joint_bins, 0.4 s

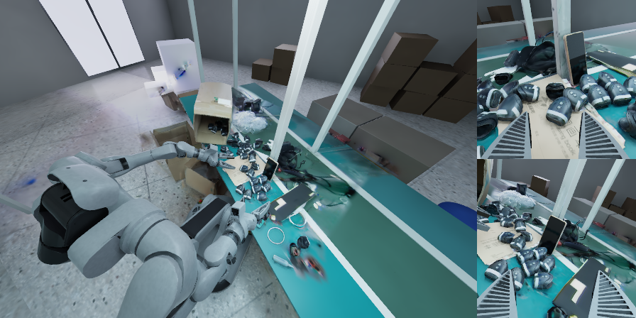R joints -156 5 4 -166 -21 -23 16, 356 -255 186, 92 1 -40, 14 -94 31, 119. L joints 69 48 33 -109 -34 27 -22, 582 12 95, 53 -71 -46, -82 -56 -7, 76. Camera -2 -358 871, 59 33 -73, 50 -87 1

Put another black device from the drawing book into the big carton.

128 128 128 128 128 128 128 252 126 127 130 132 130 124 123 166
